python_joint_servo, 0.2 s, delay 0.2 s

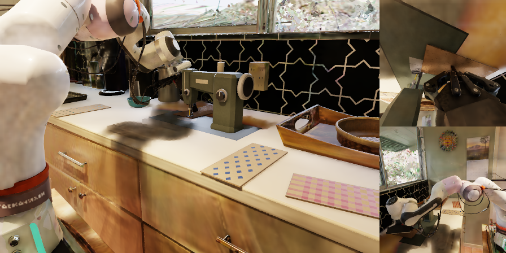R joints 32 53 -8 -62 -22 114 101, 730 271 18, 18 -38 -91, 90 43 0, 0. Camera -74 -563 293, 65 70 -29, 73 -68 0
arm.servo_j([0.563, 0.919, -0.135, -1.075, -0.381, 1.981, 1.754])
arm.gripper.move(0.000)

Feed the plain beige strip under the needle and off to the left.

arm.servo_j([0.620, 0.885, -0.132, -1.175, -0.386, 2.015, 1.828])
